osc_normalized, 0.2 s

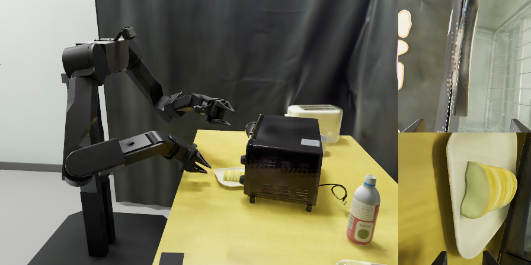R 419 -195 54, 80 17 -58, 57 10 82, 22. L 498 -37 205, 72 -69 -12, -24 -8 -97, 53. Camera 504 -1269 589, -10 93 -34, 99 10 0

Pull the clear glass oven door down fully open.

[-0.004, 0.007, -0.004, -0.011, 0.007, 0.017, 0.55, 0.017, -0.067, 0.032, 0.085, -0.044, -0.065, -0.08]
